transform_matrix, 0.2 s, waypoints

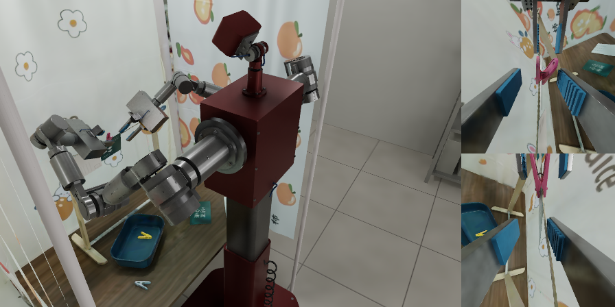R 535 41 431, 43 63 -65, 86 -7 50, 36. L 548 123 452, 23 -84 -50, -86 6 -50, 46. Camera -437 756 1142, 46 -68 -58, -83 -56 0
right matrix: -0.270 0.863 0.427 0.535 0.777 -0.067 0.626 0.041 0.569 0.501 -0.652 0.431; gripper: 0.036
left matrix: -0.452 -0.863 0.228 0.548 -0.544 0.063 -0.837 0.123 0.707 -0.502 -0.498 0.452; gripper: 0.046

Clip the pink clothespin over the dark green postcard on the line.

right matrix: -0.263 0.862 0.433 0.533 0.780 -0.074 0.621 0.032 0.568 0.501 -0.653 0.428
left matrix: -0.459 -0.858 0.228 0.550 -0.542 0.067 -0.838 0.123 0.704 -0.508 -0.496 0.455
